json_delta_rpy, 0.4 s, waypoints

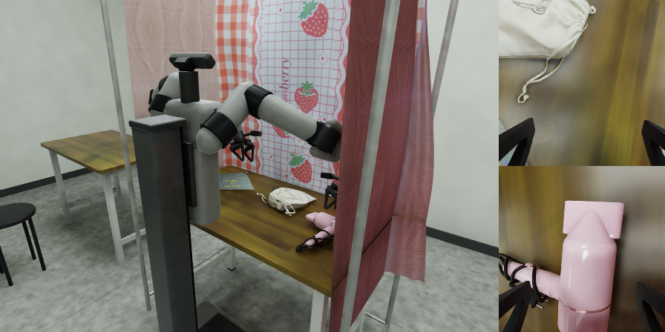R 377 -338 97, -35 33 -88, 91 -9 -39, 90. L 371 91 204, -16 -57 -80, -93 -19 32, 89. Camera -639 -755 651, 73 60 -34, 64 -77 0

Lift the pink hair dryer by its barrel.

{"right": {"position": {"x": 5.6, "y": -4.7, "z": -4.6}, "rotation": {"roll": 0.0, "pitch": 0.7, "yaw": -3.8}}, "left": {"position": {"x": 5.4, "y": -5.5, "z": 3.2}, "rotation": {"roll": -1.5, "pitch": 0.1, "yaw": 0.6}}}
